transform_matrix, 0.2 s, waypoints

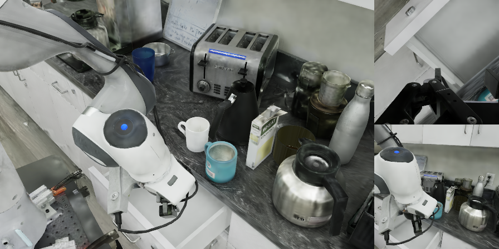R 347 -211 262, 33 16 -93, 48 82 31, 60. Camera 88 -651 925, 43 63 -65, 83 -56 0
matrix: -0.814 0.476 0.332 0.347 0.546 0.823 0.158 -0.211 -0.198 0.310 -0.930 0.262; gripper: 0.060

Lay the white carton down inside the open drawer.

matrix: -0.842 0.280 0.461 0.383 0.379 0.916 0.136 -0.204 -0.384 0.289 -0.877 0.285
